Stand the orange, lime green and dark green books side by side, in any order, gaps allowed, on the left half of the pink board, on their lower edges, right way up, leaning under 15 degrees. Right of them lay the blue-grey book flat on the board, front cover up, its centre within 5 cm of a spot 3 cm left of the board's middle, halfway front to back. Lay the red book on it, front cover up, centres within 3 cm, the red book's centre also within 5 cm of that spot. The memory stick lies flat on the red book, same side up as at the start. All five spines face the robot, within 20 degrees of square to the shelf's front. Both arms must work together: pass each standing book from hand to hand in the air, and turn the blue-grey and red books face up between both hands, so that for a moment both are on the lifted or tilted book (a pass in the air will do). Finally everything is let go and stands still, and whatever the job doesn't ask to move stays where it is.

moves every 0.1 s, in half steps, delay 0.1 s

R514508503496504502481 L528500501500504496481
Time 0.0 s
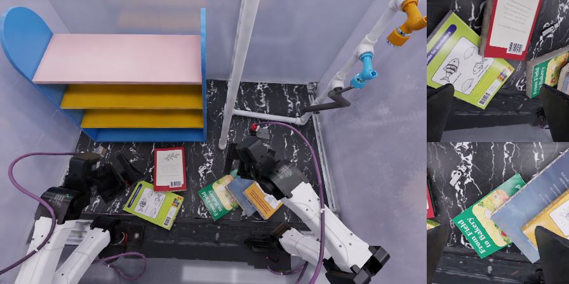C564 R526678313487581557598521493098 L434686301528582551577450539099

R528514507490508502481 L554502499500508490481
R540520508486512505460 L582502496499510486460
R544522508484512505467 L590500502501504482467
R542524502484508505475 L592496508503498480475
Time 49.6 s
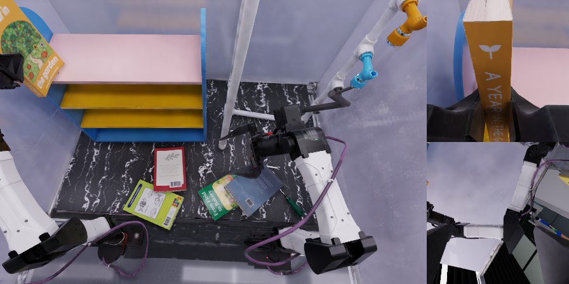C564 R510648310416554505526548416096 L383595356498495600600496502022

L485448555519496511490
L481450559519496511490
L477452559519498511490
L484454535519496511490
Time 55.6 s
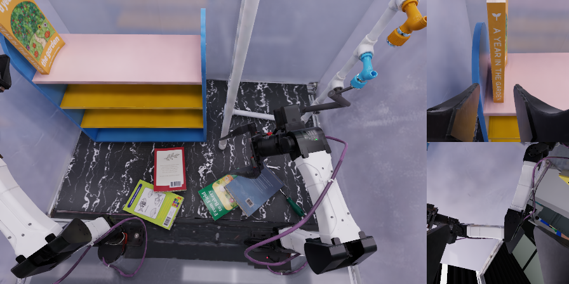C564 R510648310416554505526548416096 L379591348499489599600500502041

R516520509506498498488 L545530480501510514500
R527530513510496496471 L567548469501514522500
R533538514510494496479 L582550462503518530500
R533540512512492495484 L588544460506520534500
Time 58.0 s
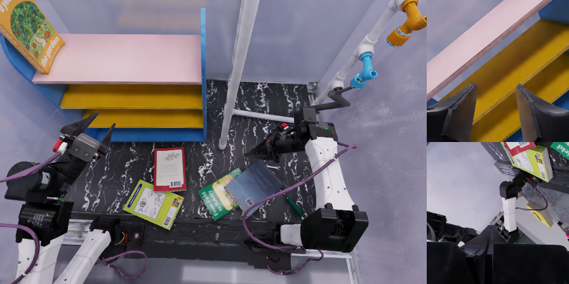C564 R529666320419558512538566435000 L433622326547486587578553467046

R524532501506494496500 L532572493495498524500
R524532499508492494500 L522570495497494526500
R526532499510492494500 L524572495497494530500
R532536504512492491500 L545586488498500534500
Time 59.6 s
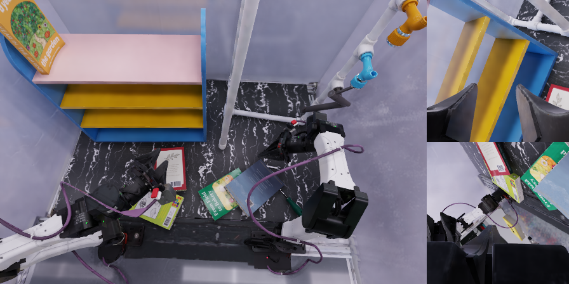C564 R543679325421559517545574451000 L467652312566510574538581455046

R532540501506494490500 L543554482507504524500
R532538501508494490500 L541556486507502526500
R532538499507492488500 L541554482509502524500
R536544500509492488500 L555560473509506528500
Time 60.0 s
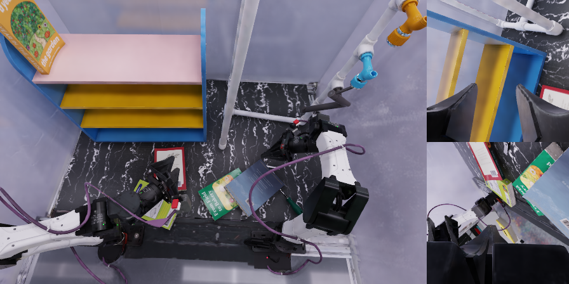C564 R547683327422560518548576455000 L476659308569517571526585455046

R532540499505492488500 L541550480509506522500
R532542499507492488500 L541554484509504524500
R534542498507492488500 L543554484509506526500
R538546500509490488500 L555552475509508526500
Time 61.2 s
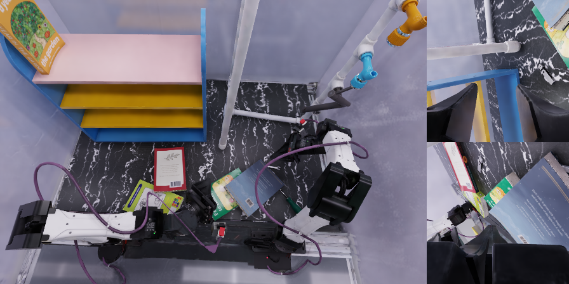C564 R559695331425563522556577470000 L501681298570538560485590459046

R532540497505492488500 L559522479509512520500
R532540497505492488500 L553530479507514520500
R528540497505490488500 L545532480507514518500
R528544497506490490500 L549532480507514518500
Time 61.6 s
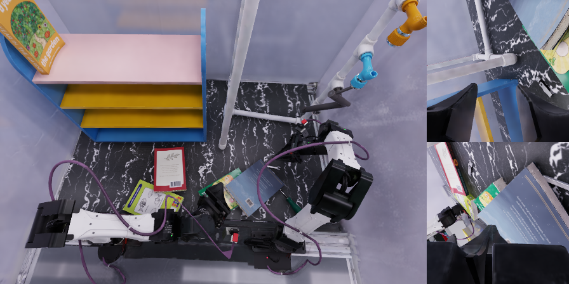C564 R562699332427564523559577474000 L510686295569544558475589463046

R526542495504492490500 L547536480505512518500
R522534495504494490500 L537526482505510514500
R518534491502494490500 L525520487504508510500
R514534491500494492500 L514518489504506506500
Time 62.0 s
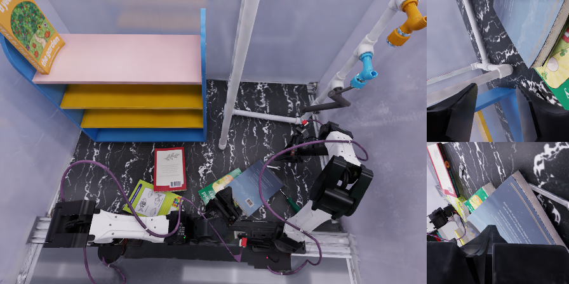C564 R565703333427565524561576479000 L517692293568548555466587465046

R512536489498496494500 L510520490504506506500
R512536489498496494500 L510518492502506504500
R511532487498498494500 L508520492502506504500
R512530489498498494500 L508522492502506504500
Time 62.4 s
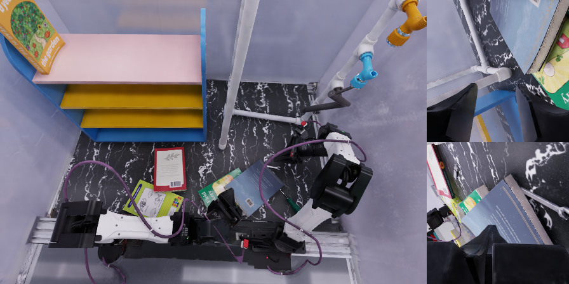C564 R566706333428565524562576480000 L519694293568549555464587466046

R510530490498498494500 L506524492502504506500
R510528490496496494500 L504524492502504506500
R507524488496496494500 L500520494502504506500
R507518488496498494500 L500510494
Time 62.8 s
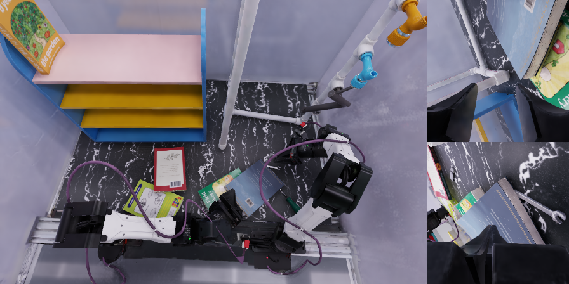C564 R566709333428565524562576481000 L520696292568550554463587467046

R507514488496498494500 L498508494
R507512488496498494500 L496508494
R507510488496498494500 L496508494
R506510490496498496500 L496510494
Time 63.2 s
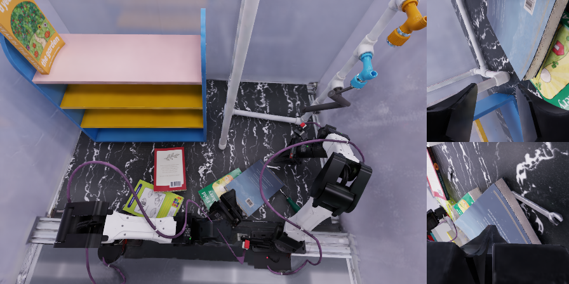C564 R566710333428565524563576481000 L520696292568549554463587467046

R504506492 L496510496
R502504494 L494510498
R500502496 L494510500
L494508500
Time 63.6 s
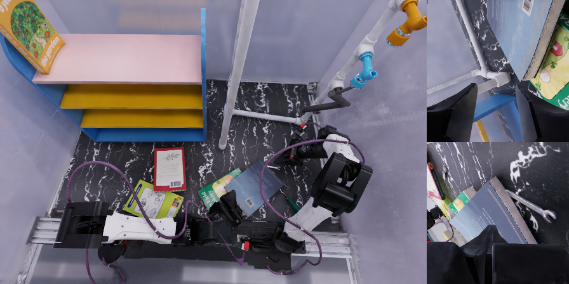C564 R567711332429567523564574481000 L520697292568550554462587468046

L498504500
hold
hold
hold
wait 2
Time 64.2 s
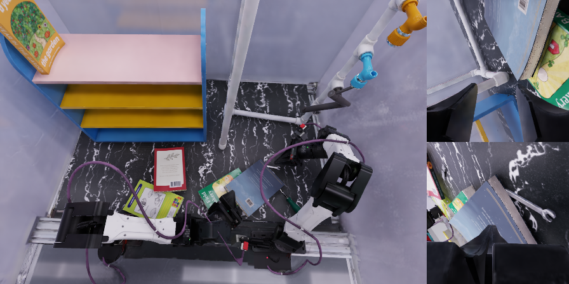C564 R567711332429567522564574481000 L520697292568550554461587468046

hold
hold
R502500496498500492500 L488504511500504500500
R506500492495502482500 L479508521500508500500
R511500485491504468500 L479508521500506500500
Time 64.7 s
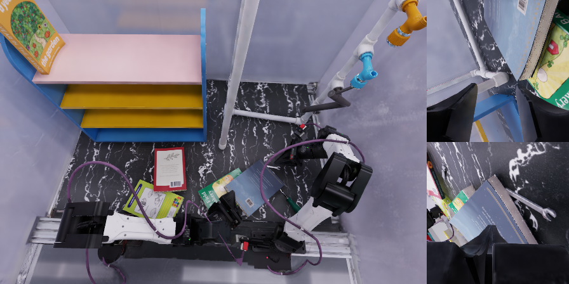C564 R567711331430568522565574480000 L519699291568551553460586469046

R517496481490506456500 L487490519
R514506491496504462500 L505486518502500490500
R508520500501502472500 L513498515501500488500
R504536506503502484500 L511514520502498490500
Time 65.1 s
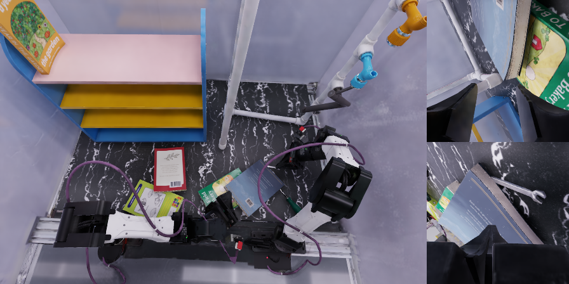C564 R568712327439578517573563474000 L517703292568553551457585470046

R504540508503502488500 L509528520500498494500
R503534514506500490500 L507530520
R501528516506500492500 L505520518
R499524516504500494500 L507510518500498494500
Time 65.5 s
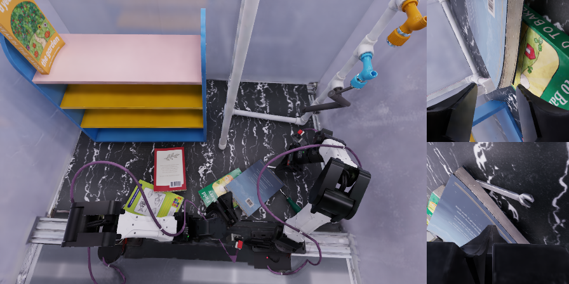C564 R569717326442580517575560473000 L518707293569552550458585470046

R499524512504500496500 L507508518500498494500
R499524512504500496500 L505510518
R496524510 L503512518
R497522512504500496500 L501510518
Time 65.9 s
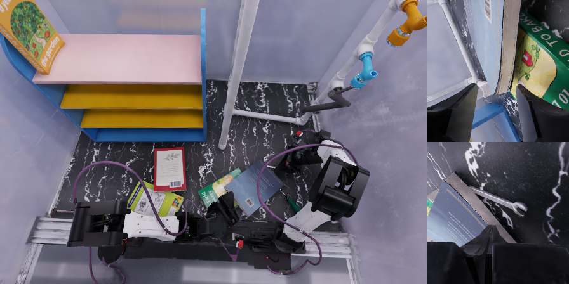C564 R569721326443580517575560473000 L519709293570551550459586470046

R499514512504500496500 L501506518
R499508514504500496500 L499502516
R497504512 L499500516
R497504512 L497498514
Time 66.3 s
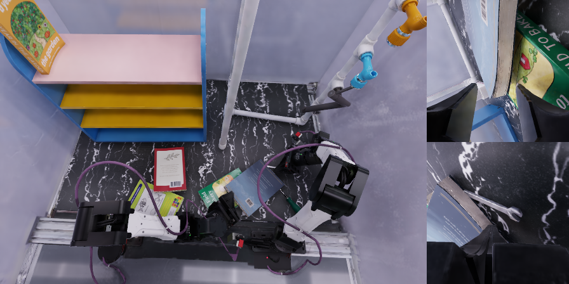C564 R569722326443580518576560474000 L520710294571550550459586470046

R496504510 L497500514
R496504510 L497500514
R498502508 L497500514
R500502506 L498500508
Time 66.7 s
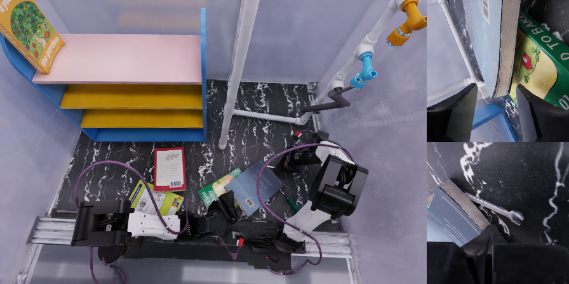C564 R568723327443580518576560474000 L520710295570550550460587470046

hold
hold
hold
hold
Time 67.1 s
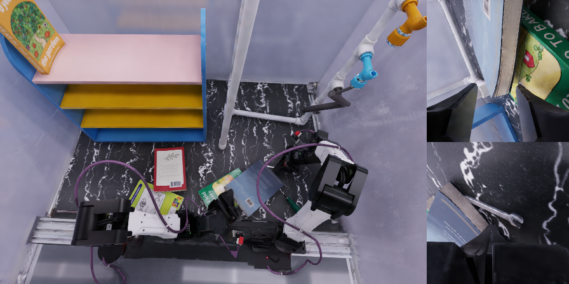C564 R568723327444581519577559474000 L520710296570550551460587470046

hold
R496504496500498498500 L504506502502498500500
R492508492 L508512506502496502500
R487506489 L515510511
R485502489 L521500517
R490496492 L529484521502496496500
R490490494500500500500 L535478524502496494500
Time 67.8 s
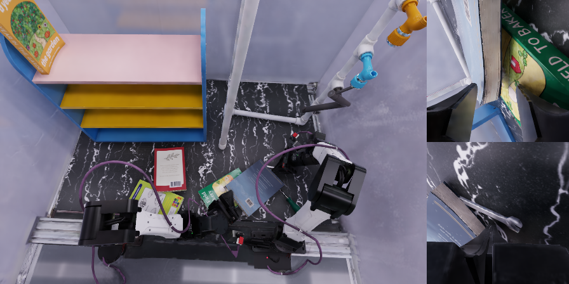C564 R567725326445581518577558474000 L520715296568552551457585470046

R490488492 L535480522502498494500
R490488490 L533482518
R490486490 L533470518504500492500
R490488490 L535458518505500488500
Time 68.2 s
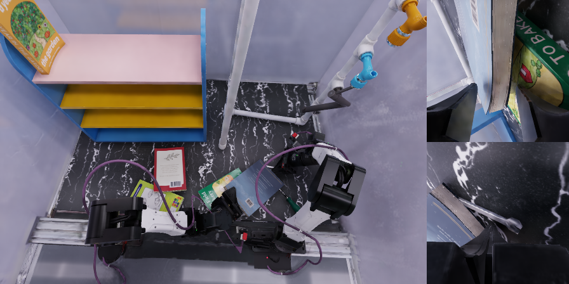C564 R567726326445582518577558474000 L523715299568552552458585470046

R490486490 L539448518507500486500
R490486490 L541440520507500484500
R490488490 L543438522507500484500
R492488490 L545430526507498484500
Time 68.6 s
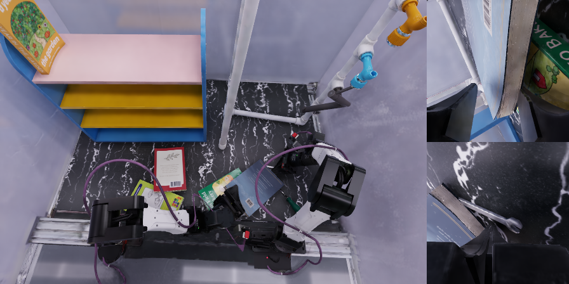C564 R567726326446582519578557475000 L525713301568550553459587472046

R492488492 L551422530505498482500
R492490492496500506500 L554418532505498482500
R492490494496500506500 L552424532503498486494
R494492494496500506500 L547434530503498488494
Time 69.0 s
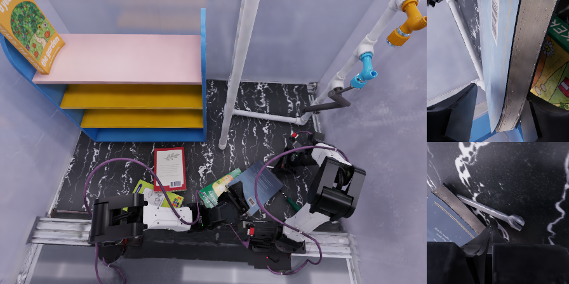C564 R567725326446582518578557475000 L529708304570547554461588473046

R494494498 L533462518502498492460
R496494502 L516484509502498492460
R498496506 L510490506502498492468
R498496506 L510488506500498492484
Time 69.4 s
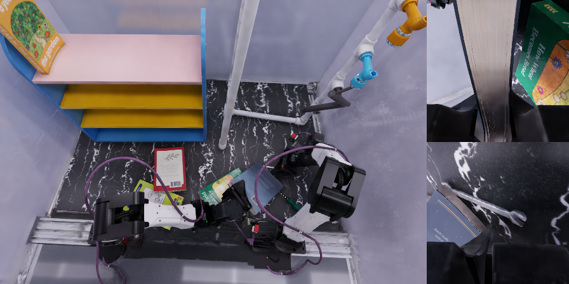C564 R566725324445582516578557474000 L532705305570546554461589474017

R507486514504500502500 L506468504500498492484
R515478521 L506450502500498492484
R515478521 L504448502500498492490
R521454521 L498420496500498492490
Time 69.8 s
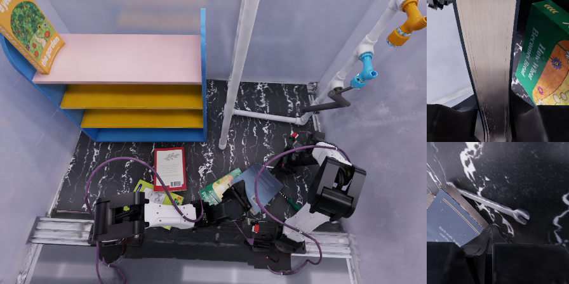C564 R566722325444581516577558474000 L532706305570546554461589474017

R531438521506500496500 L490392490500498492490
R535450522508500492500 L490394490500498490490
R531470521510498490500 L500402492499498486490
R527492511510500490500 L514408495501498478490
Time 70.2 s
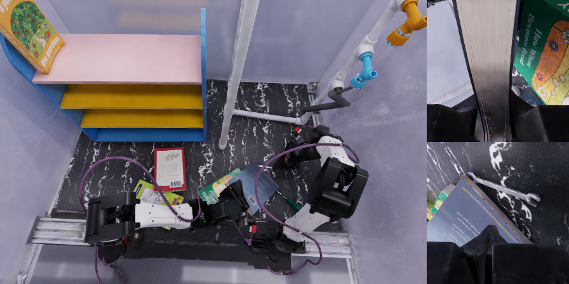C564 R566714327441579515575561473000 L529704305567551554456586474017

R527504511510500490500 L520412499501496474490
R529506517512500489500 L522410499501496474490
R531508519511500487500 L522410499501496474490
R529508519511500487500 L522412499503496474490
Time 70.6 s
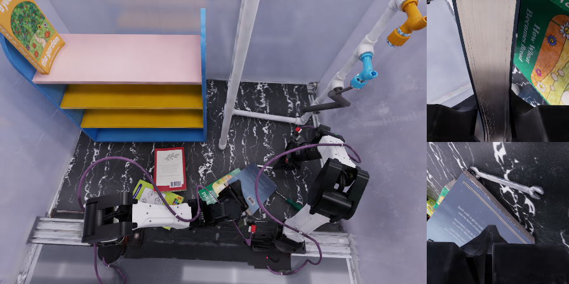C564 R566713326441579514575561472000 L528703305566552553455585473017

R523506517510498490500 L520422499503498474490
R519506515508498490500 L514444499503498480490
R514504509506498492500 L508474502503498488490
R508504504502500494500 L504498502
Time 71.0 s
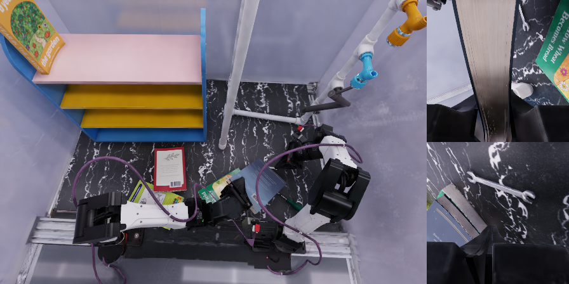C564 R568713328443580517576560475000 L530692305571545554464589473017

R504502500 L502508504
L502510502
L500512502
L500516500
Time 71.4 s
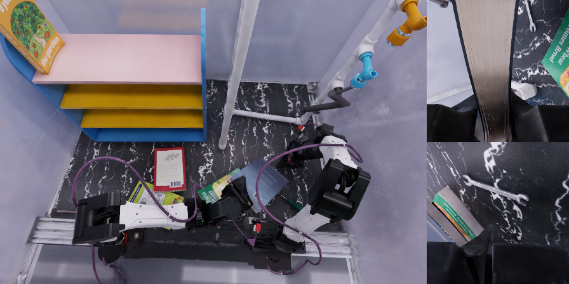C564 R569714328445581518578558476000 L531690305572542555467591473017

L500518500
L500518500498500506490
L498520500498500506490
L498518500498500506490
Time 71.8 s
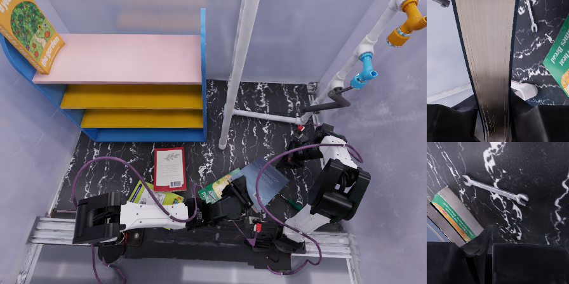C564 R569714328445582518578558476000 L531690305572542555467591474017

L498512500
L498506498
L498504498
L498504500
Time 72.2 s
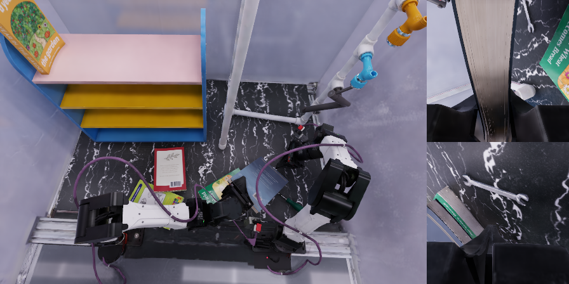C564 R569714328445582518578558476000 L531692305571543555466590473017

hold
hold
hold
hold
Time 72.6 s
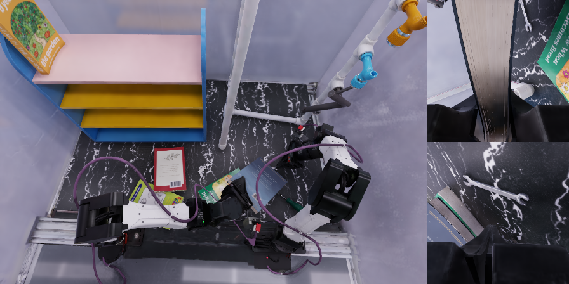C564 R569714328445582518578558475000 L531693305571544555465590473017

hold
L502496500
L502496500
R496488498504498502514 L482474503496502490490
R492476494508496502510 L464454508491502482490
R488462493512496503524 L440438509485502475490
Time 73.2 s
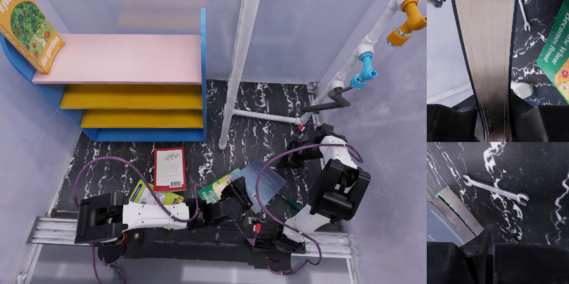C564 R569713328445582518578558476006 L530693305571545555465590472017

R481452489514494505514 L418424510480502467490
R477454487512494507511 L413424514478502465490
R473456485512494509517 L410436512476502465490
R473456485513494511516 L414454506474506467490
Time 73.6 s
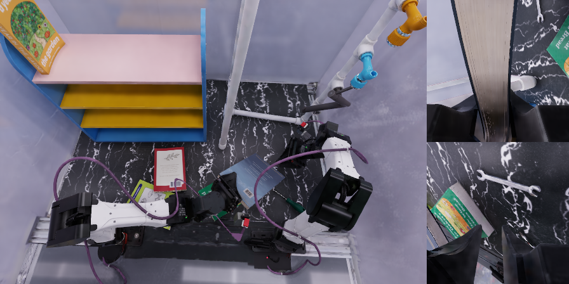C564 R568706328446581524579559480026 L521681306577538552479591466017

R475462487513496511512 L426474499477508473490
R473460487515498513516 L424478496475508471490
R471456489517500515515 L424474494472510467490
R473468489513500513511 L438484493477508473490
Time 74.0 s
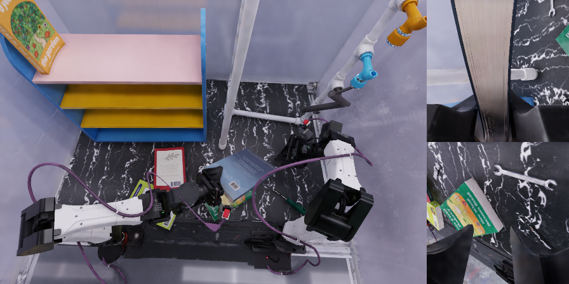C564 R566698327444577530578561486049 L509674308582531549493590456017

R471466489513504517515 L438478493477510469490
R470466491513508519514 L440476493474510465490
R468458496515512523524 L434480491470512461490
R468448503521516525515 L430470491470510455490
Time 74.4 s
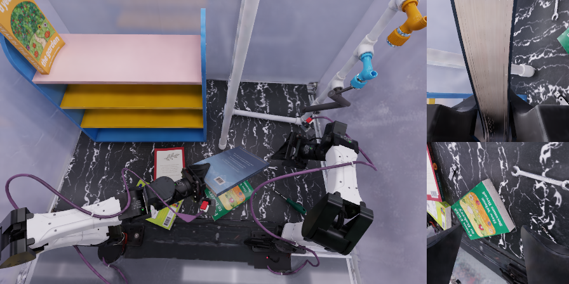C564 R563691326442572538575565490069 L499669309586523546506584447017

R468442509523518527525 L437460487470512453490
R469444513523518529515 L443462483468514453490
R467444514524518533512 L449462482468516453490
R465442514524516533500 L451466482468516455490
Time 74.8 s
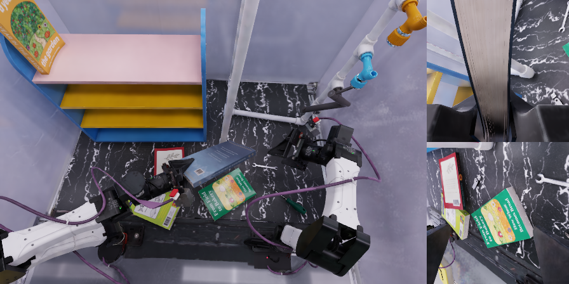C564 R559681326441562551569572492095 L487661311588509546526573437017

R461440512522514535500 L455466480468518455490
R458438510522512535500 L459464478468518455490
R452440508520510535500 L463462476468520455490
R444444505520506535500 L465458476468518455490
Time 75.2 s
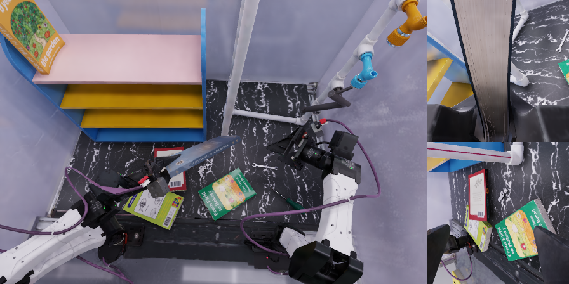C564 R554671326439548564559581495096 L478653311589496545540555427017

R434446501518502533500 L467458476468518455490
R430448499518500533500 L469458477468518455490
R426450499516500533500 L473462479468516455490
R426454499515502531500 L477466483466516456490
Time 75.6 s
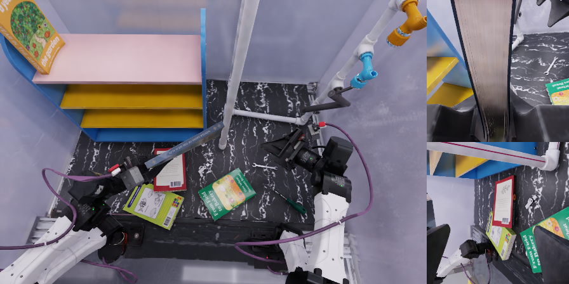C564 R544662323435533569547588502096 L471645310588484545548534419017

R426456503515502531500 L483470487466514458490
R430456509517508529500 L486474493464512458490
R435454513517510529500 L488476499464510458490
R437452517519512531500 L490476502466508458490
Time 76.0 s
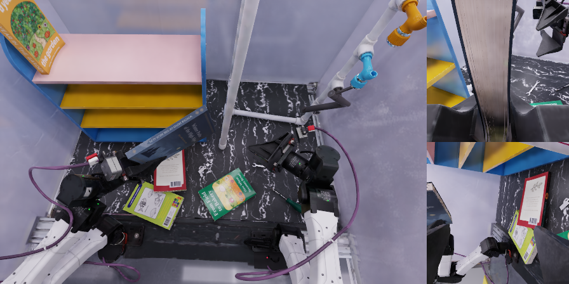C564 R531655319429519568534594510096 L467638309585473546550510414017

R441446519522514533500 L490476508466504456490
R443442519524516533500 L491476516466502456490
R447436519526516535500 L491474524466498454490
R449430518528518535500 L493474528466496454490
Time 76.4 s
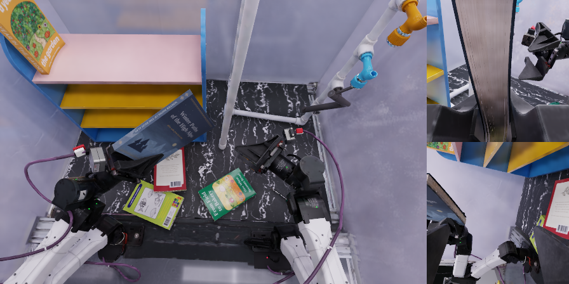C564 R519648316426504567521596518096 L466631308580463548546487412017

R453426520530520537500 L498474534466496452490
R455426520530520537500 L499472532466496452490
R457424522530520535500 L499462532468496449490
R457424524530522535500 L497454530470494449490
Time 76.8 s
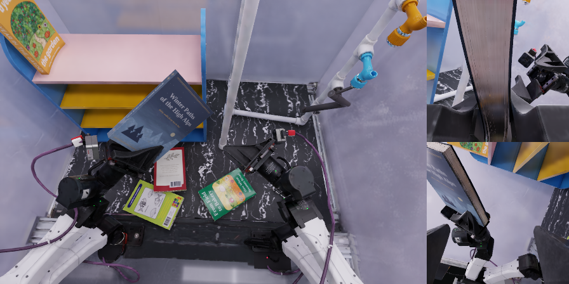C564 R510637313427484567506595530096 L467627312571456556542462417017

R453428526528522533500 L495442530474494447490
R453422522529524531500 L495428528477492445490
R453414520533526530500 L495420528479492445490
R453402516537528528500 L497416524481492443490
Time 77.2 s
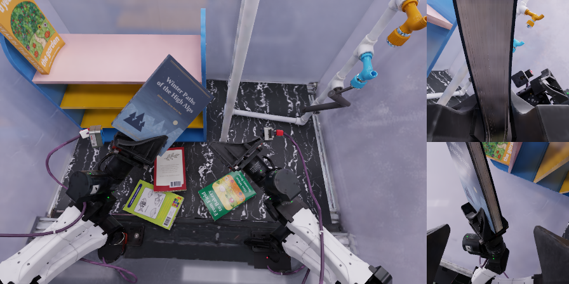C564 R499632314432471567497593537096 L470624318560455566534440428017

R461406514537528526500 L495420518486494449490
R472416511533526524500 L495432514488494455490
R482434511527524521500 L493446512490496464490
R486448511521522517500 L494456508495496470490
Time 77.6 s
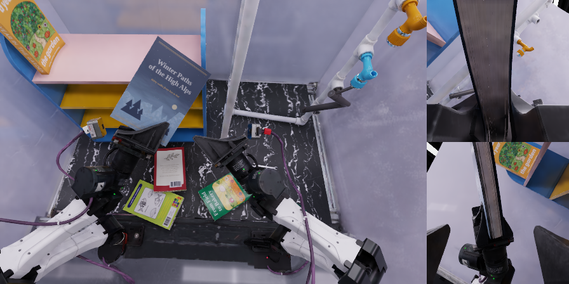C564 R490623315438458567493587548096 L471616322547451573522426436017

R488458509517518515500 L498466504497498478490
R490466506515516513500 L502472500499500482490
R490474506513514511500 L504474496501502486490
R486478505512512509500 L504474496501504488490
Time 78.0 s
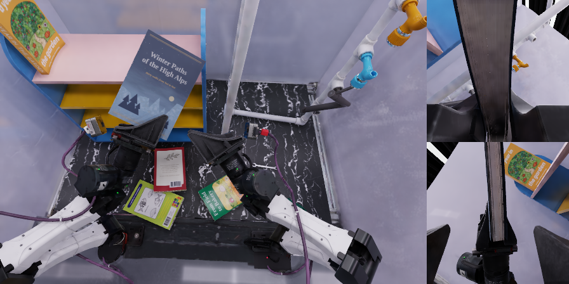C564 R488619316444452568492584553096 L471612324540450577516421441017

R484480503510510508500 L506474496501504488490
R484480503510510508500 L506474496501504488490
R490484502508510508500 L508480494504504492490
R494488504508508508500 L508486492504504496490
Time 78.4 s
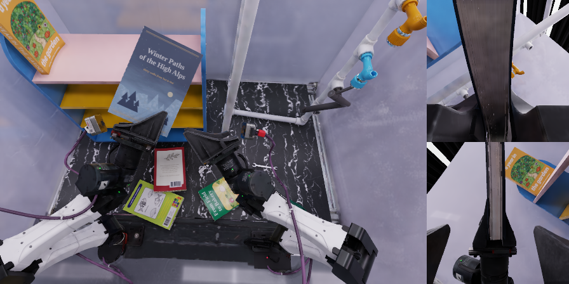C564 R486617316447449567491582556096 L471610325536450579511419443017

R496492504506508506500 L506488492506504498490
R498494504504506504500 L506488490506506500490
R496496504504506504500 L508488490508506500490
R496496504504506504500 L508488490508506500490
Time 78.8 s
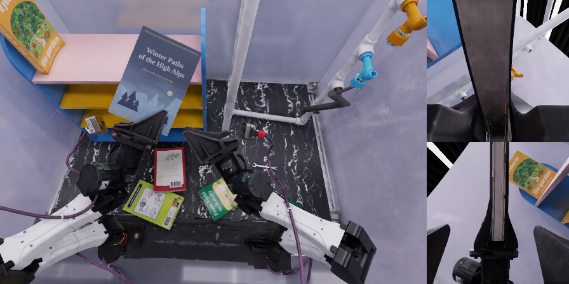C564 R485616316448447567491581557096 L471610325534450580510418444017

R496496504 L508490490508506502490
R498496502 L508494490506506502490
R502494500 L508496492504506504490
R502494498 L506498494
